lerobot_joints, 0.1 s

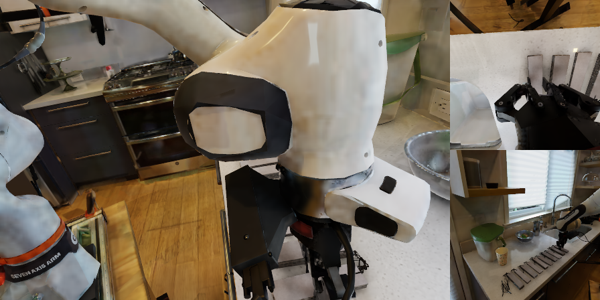R joints -27 11 -16 -127 5 138 -20, 402 -369 17, 0 -1 -100, 44 90 -1, 35. Camera 241 -516 369, 33 80 -49, 87 -46 -17
{"j1.pos": -26.8, "j2.pos": 10.6, "j3.pos": -15.8, "j4.pos": -127.4, "j5.pos": 4.9, "j6.pos": 137.9, "j7.pos": -20.4, "grip.pos": 40}

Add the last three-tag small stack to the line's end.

{"j1.pos": -26.8, "j2.pos": 10.6, "j3.pos": -15.8, "j4.pos": -127.4, "j5.pos": 4.9, "j6.pos": 137.9, "j7.pos": -20.4, "grip.pos": 55}
